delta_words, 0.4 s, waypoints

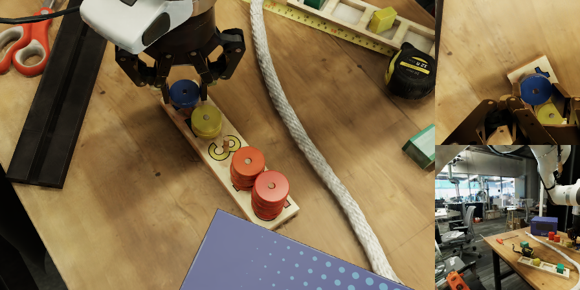R -37 529 354, 0 100 0, 99 0 10, 36. Camera 571, 0 88 47, 100 0 0

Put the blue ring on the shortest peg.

R right 3 down 3 away 1 tipaway 0 close 36
